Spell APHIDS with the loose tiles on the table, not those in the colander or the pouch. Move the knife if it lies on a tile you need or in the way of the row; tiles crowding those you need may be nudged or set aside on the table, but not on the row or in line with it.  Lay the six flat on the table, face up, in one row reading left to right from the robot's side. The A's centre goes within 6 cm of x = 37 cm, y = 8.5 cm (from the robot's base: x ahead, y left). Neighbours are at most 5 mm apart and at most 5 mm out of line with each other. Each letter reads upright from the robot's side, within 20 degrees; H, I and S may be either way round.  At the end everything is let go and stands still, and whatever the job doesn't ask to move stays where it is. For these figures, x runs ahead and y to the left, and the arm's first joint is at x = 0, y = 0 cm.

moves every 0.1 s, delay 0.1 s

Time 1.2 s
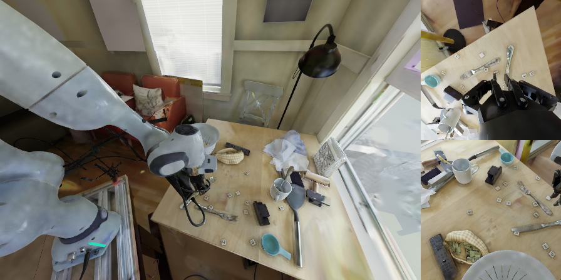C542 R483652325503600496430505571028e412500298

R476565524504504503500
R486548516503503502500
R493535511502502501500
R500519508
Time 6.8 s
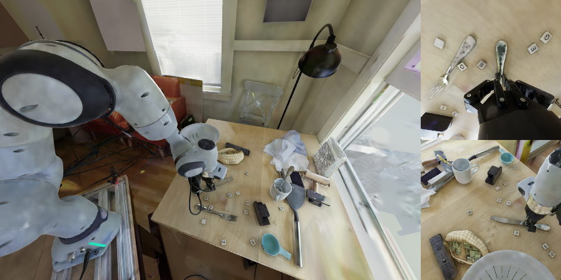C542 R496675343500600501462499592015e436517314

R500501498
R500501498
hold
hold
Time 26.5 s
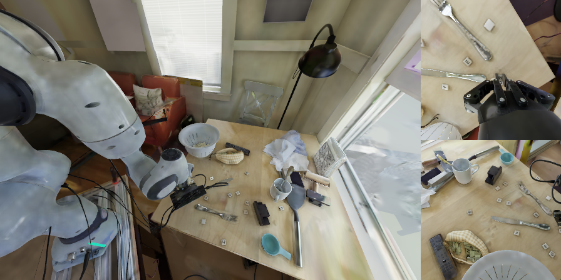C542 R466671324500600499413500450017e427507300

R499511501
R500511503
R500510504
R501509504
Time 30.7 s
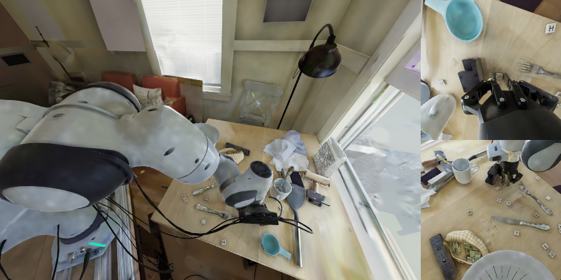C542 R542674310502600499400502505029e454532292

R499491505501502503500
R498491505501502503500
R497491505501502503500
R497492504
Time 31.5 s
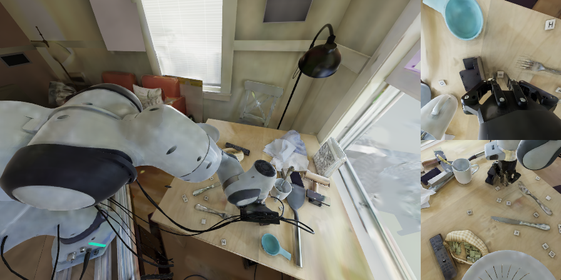C542 R542673311500600499400500507029e454532292

R497498500
R497499500
R497500500
R497500500
R497500500
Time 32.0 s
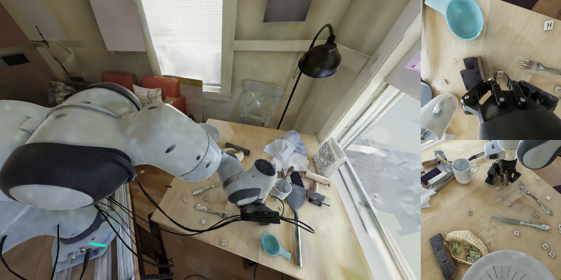C542 R542672311499600499400500507029e454532292

R498500500
hold
hold
hold
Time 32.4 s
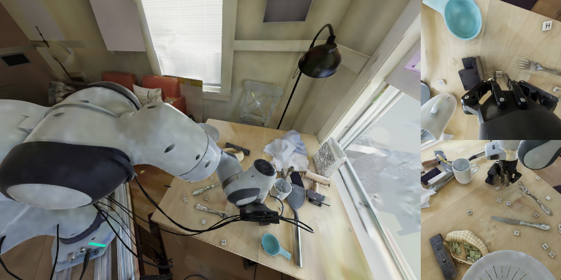C542 R541672311499600499400499507029e454532292

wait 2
R501502499
R501504499
R501506500
R502507500
R503508501
R503509501
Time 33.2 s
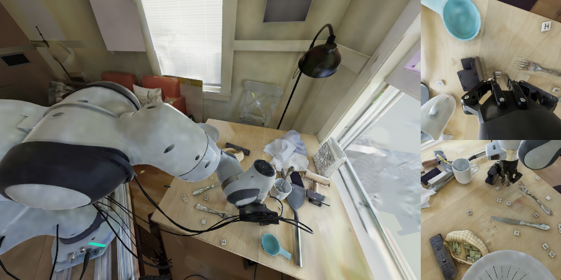C542 R541672311499600499400499507029e454532292

R504509501
R504510501
R505509501
R505509501
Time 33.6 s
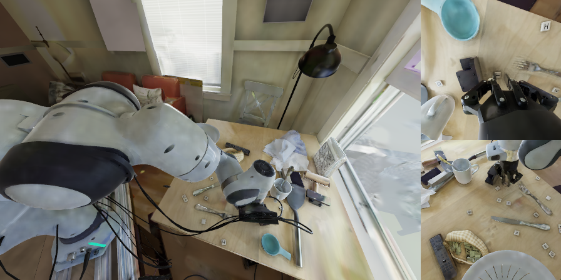C542 R540673311498600499400498507029e454532292

R506509501
R506508501
R505508501
R505506500
R505503500
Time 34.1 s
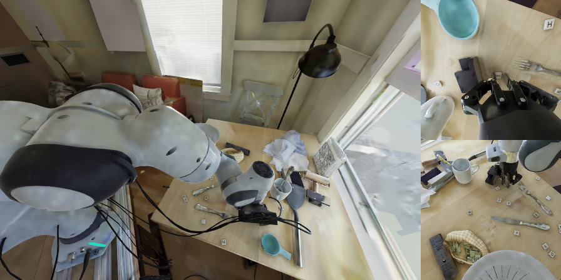C542 R540675311499600500400499507029e454532292

R505500499
R500500500
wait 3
R499500500500500500471
R499500500500500500471
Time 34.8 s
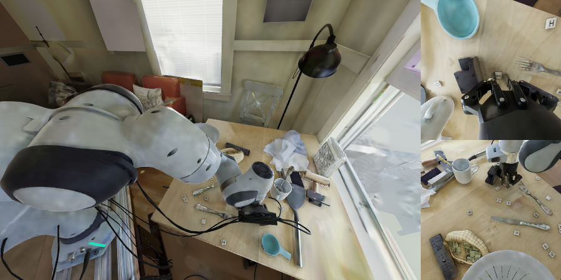C542 R541675312500600500400500507027e454533292

R499500500500500500473
R498500499500500501483
R497492500500500501483
R496484500500500501483
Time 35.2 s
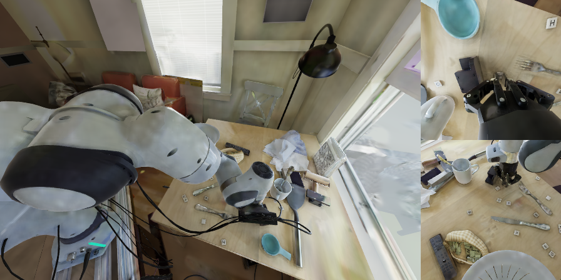C542 R541675312500600500400500507017e454532292

R487473503500498501490
R478463505500496501490
R460465509500492501490
R445471512499490501490
R428480515499487501490
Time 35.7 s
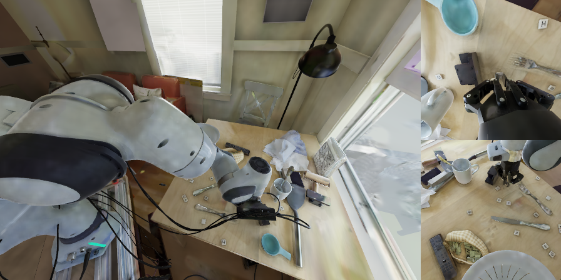C542 R535669315500600501400500501017e450526293

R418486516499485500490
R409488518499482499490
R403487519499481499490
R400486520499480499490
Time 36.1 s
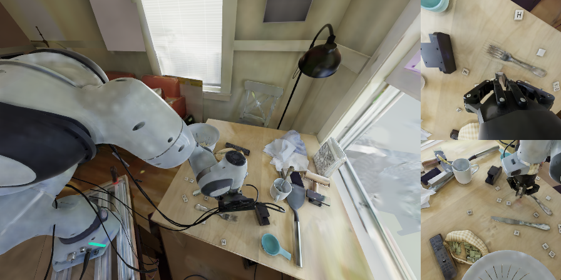C542 R512669322498600502401498486017e442517294

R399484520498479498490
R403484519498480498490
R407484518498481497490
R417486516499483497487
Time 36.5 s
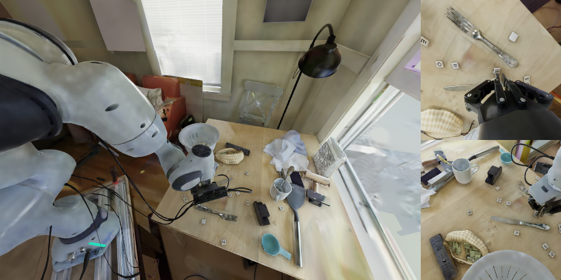C542 R483668330497600501406498465006e432509297

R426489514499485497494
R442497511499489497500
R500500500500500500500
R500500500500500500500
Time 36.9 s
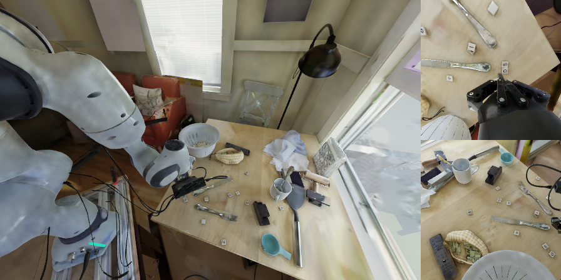C542 R465669335497600501412498453000e425506300

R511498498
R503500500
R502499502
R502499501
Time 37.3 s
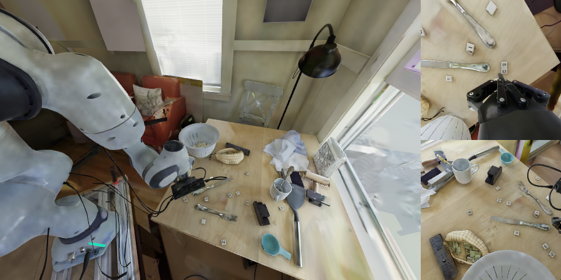C542 R465669335497600501411498454000e425506300

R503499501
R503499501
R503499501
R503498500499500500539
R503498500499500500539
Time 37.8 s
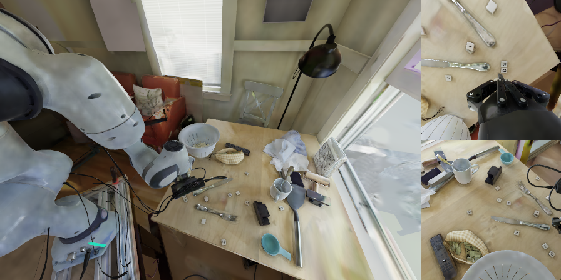C542 R465669335497600501411498454002e425506300

R503497499499500500537
R502497498499500500527
R512497495499503500518
R522498492499506500509
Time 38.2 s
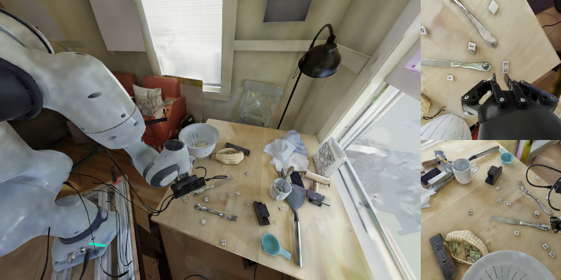C542 R466668335498600501411498454034e426506300

R542499487499511499500
R557500484499516499500
R564505483499518500500
R564509483499518500500
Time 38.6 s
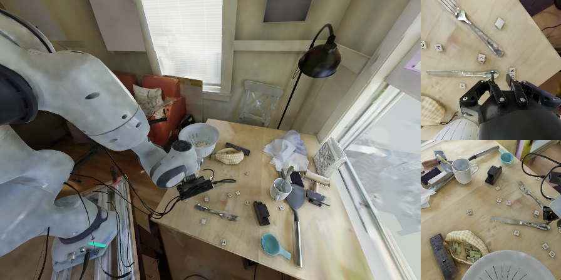C542 R480666331500600500406500465039e428507298

R548512488499514501500
R531513493499510501500
R515515498499507501500
R505514500499505501500
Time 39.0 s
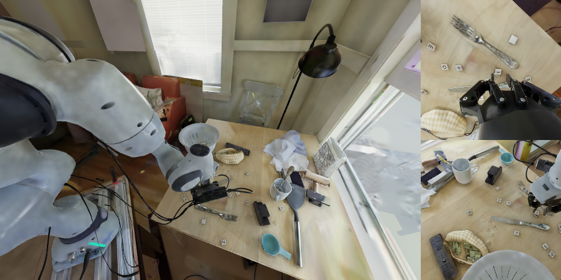C542 R493668327501600500403501474039e434511297

R501513500499504501500
R500511501499503501500
R501509501
R501508501
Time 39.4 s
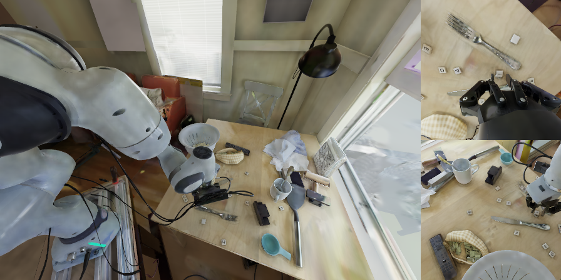C542 R493671327499600500403499475039e436513297

R501507500
R501507500
R502506500
R502506501
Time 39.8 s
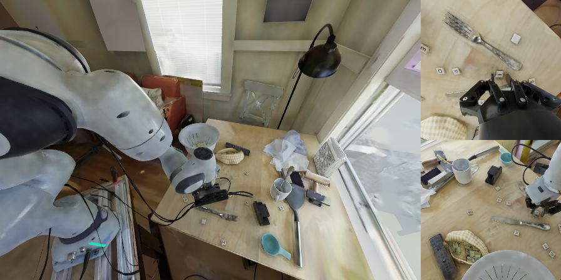C542 R493672327498600500403499475039e437513297

R502505501
R502504501
R501504500
R501503500
